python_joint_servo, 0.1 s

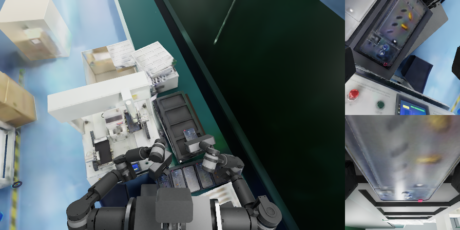R joints 156 -98 36 104 35 -118 55, 421 -131 249, 49 18 -85, -35 94 0, 86. L joints -136 -112 155 -90 -67 122 26, 211 65 183, -38 0 -93, -74 60 30, 86. Camera 60 12 1284, 46 -1 -89, 0 -100 1
right.servo_j([2.720, -1.715, 0.632, 1.809, 0.609, -2.063, 0.965])
right.gripper.move(0.086)
left.servo_j([-2.381, -1.959, 2.701, -1.570, -1.162, 2.123, 0.449])
left.gripper.move(0.086)

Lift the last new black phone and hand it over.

right.servo_j([2.725, -1.718, 0.633, 1.809, 0.610, -2.064, 0.965])
